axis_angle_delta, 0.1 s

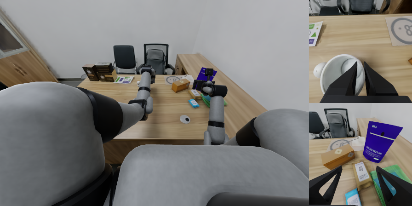R 624 -285 143, 90 -11 -42, -12 -99 0, 89. L 735 107 84, 67 -3 -74, -4 -100 1, 17. Base. Camera 63 61 510, 69 0 -72, 1 -100 1

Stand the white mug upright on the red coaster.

right position: 0.0 0.0 0.0; rotation: 0.82 -0.56 -0.09 0.1
left position: 0.1 0.0 0.0; gripper: 4.1
